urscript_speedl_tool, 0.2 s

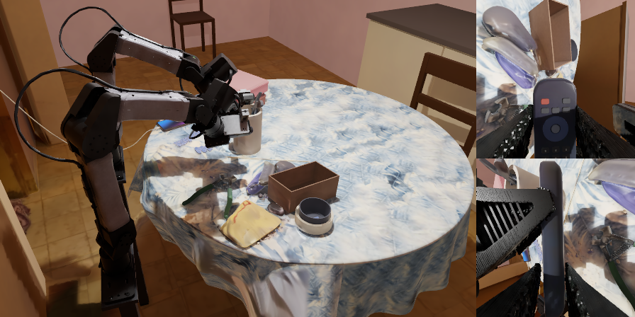R -54 581 960, 13 67 73, 18 71 -68, 29. L 4 585 994, 57 61 -55, 19 -75 -63, 46. Camera 770, 0 57 82, 100 0 0

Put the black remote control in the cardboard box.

speedl(in_tool([0.000, -0.003, -0.001, 0.02, -0.01, 0.00]), a=5) # right
rq_move(202) # right
speedl(in_tool([0.001, -0.004, -0.002, 0.02, 0.00, 0.00]), a=5) # left
rq_move(144) # left
